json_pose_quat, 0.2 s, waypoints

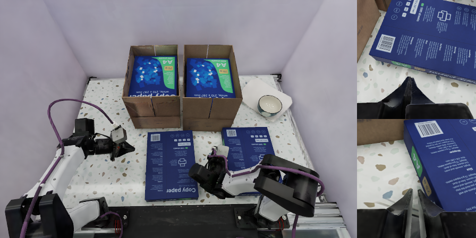R 248 -175 34, 91 -34 -24, -32 -94 13, 10. L 238 197 127, 28 -86 -44, -95 -31 1, 0. Camera -80 -1 851, 54 1 -84, 0 -100 -2
{"right": {"position": [0.248, -0.175, 0.034], "rotation": [0.149, 0.784, -0.089, 0.596], "gripper": 0.010}, "left": {"position": [0.238, 0.197, 0.127], "rotation": [0.314, 0.687, -0.496, 0.428], "gripper": 0.000}}

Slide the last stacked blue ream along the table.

{"right": {"position": [0.244, -0.202, 0.031], "rotation": [0.190, 0.780, -0.074, 0.591]}, "left": {"position": [0.239, 0.197, 0.128]}}
